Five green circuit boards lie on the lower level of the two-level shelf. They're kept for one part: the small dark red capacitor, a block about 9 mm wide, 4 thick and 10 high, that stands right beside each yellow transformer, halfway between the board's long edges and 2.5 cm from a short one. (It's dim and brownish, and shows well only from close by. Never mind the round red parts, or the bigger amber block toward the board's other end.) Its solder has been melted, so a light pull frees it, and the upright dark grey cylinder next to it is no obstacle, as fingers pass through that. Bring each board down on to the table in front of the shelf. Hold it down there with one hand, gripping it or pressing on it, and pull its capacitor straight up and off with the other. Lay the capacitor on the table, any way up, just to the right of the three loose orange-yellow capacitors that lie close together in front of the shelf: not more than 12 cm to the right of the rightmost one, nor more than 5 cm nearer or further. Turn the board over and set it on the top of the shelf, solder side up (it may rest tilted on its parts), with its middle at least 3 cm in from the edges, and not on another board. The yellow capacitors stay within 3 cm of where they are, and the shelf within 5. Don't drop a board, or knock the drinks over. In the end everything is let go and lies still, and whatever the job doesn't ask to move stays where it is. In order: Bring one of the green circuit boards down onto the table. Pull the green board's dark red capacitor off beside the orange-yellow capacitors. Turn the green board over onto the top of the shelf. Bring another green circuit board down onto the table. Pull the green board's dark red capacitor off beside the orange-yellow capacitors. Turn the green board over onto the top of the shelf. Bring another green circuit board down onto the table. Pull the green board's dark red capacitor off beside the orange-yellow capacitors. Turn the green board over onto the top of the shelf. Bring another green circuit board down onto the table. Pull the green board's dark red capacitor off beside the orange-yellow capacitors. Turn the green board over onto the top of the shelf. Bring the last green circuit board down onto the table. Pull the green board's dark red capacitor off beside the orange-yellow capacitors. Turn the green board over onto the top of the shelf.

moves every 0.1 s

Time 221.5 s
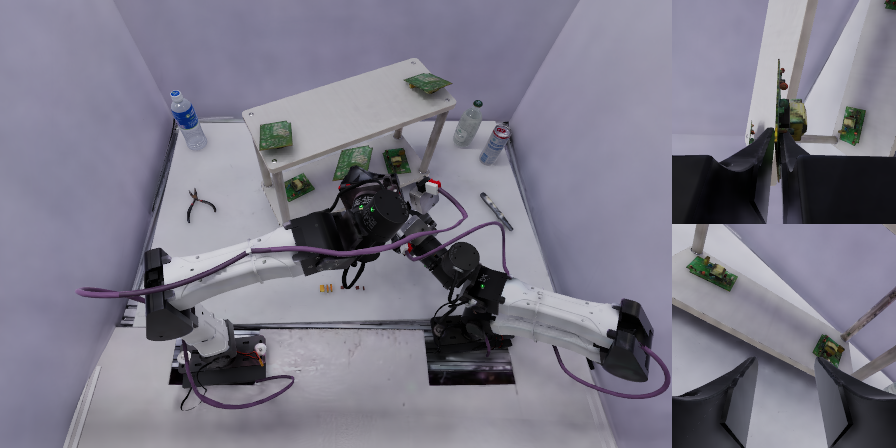C560 R538684364443499582573455551046 L514639362515518597531593478004

R535549535455540527500 L483473532521475536497
R535541536458540526500 L472484544517480529497
R533538534461538525500 L465495555514482525497
R526525528472530519500 L465511560507488521497
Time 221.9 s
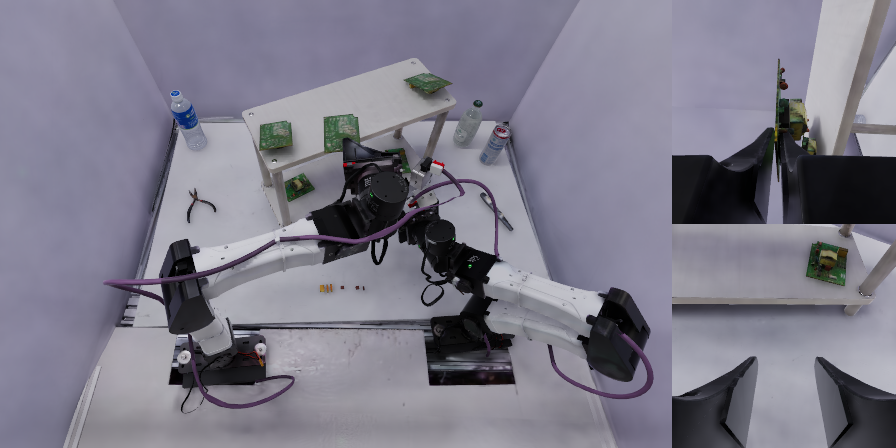C560 R549698375474528592595488530046 L508634375493502600511599499004

R519514523482522513500 L470520560503494516497
R508504512491512508500 L476523551500498511497
R502495508497507507500 L481525543498500508497
R499493505500504505500 L489525529497501508497
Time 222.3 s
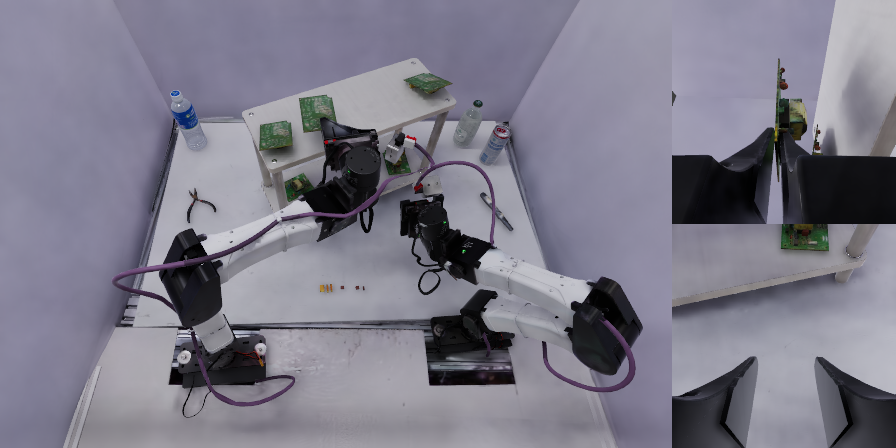C560 R552702378484538591598496518046 L498636391485499599505600502004

R499493504500503504500 L494526519496501509497
R499492505501503503500 L498523510496502508497
R500492505501502503500 L500519506496502508497
R500493505501502502500 L500517505497501507497
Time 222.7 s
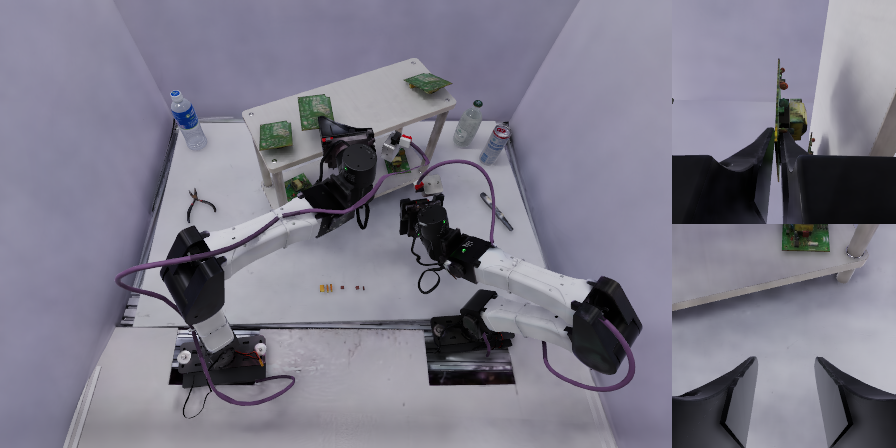C560 R552701379485538591598498517046 L497639393485499599504600501004

R501495503 L499516504497501507497
R500497502 L499516504497501507497
L499517504496501508497
L498514504497500507497
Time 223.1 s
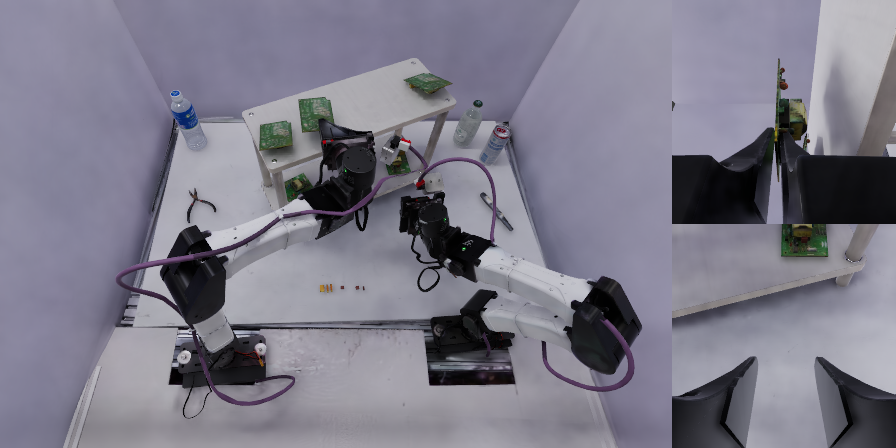C560 R552700379485537591599499517046 L497641394486500599501600500004

L499508503498500504497
L499504501
hold
hold
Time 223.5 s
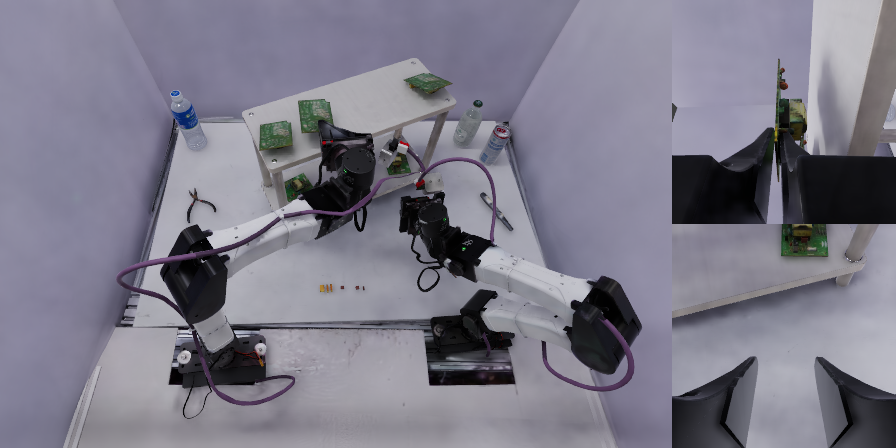C560 R552700379485538591599499516046 L497643394486501599498600499004

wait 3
R496496509502499501500 L500501500
R490493517503497503500 L501502500501500499497
R484493537504496503500 L502507500
R478491553505494504500 L503512500
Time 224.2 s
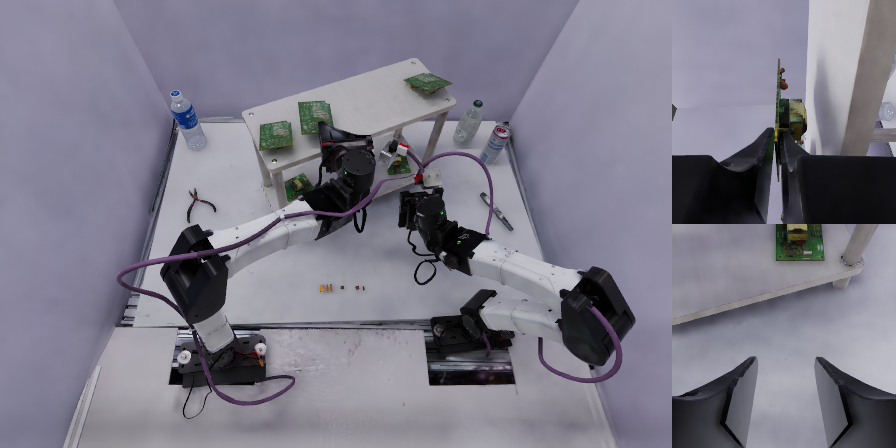C560 R552702385488539591599499514046 L497644394486501599497600498004

R476493565505494503500 L504512500
R476494569505494503500 L504510500501500499497
R478492566505494503500 L503505500501500499527
R481493562505494503500 L502503499501500499527
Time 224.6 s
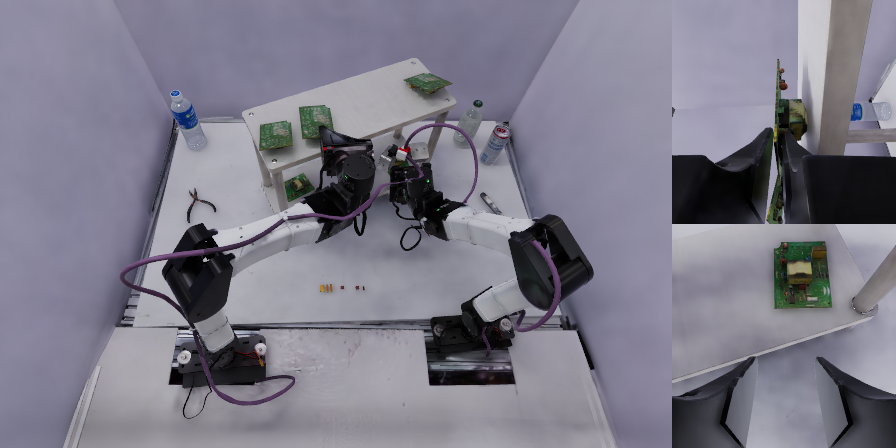C560 R549705406489541591599499513046 L497647394486501599497600499017

R486495555505494502500 L502503499500500499524
R490498551504494502500 L502505499
R493500547504495501500 L501506495499498500500
R494500546503495501500 L500506490499497500500
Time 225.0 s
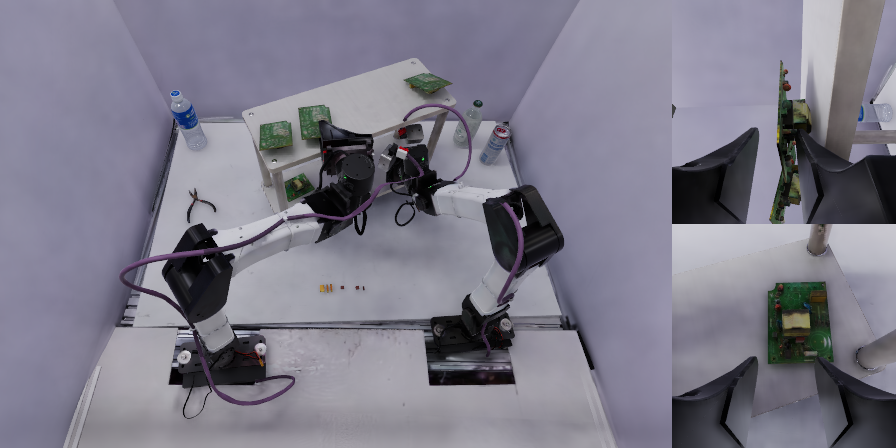C560 R548707422489541591599499513046 L497646394486500599497600500029

R495498535504496501500 L501506474498497500500
R494496526503496501500 L502507458497496500500
R494495514503496501500 L506513446495500497500
R493493508503496501500 L506517441493503494500
